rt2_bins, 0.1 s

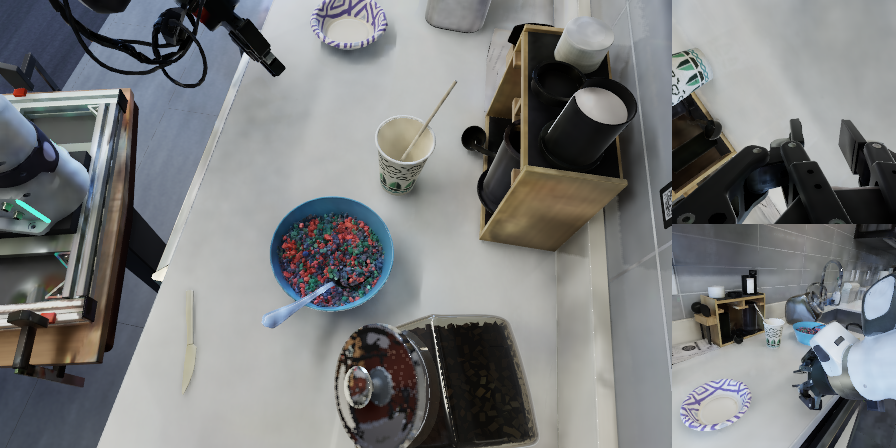R 436 148 54, 64 -43 -63, -25 66 -71, 33. Camera 512 -469 651, 2 45 -90, 100 -7 -1

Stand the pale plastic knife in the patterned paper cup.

0 125 120 128 132 126 119 162
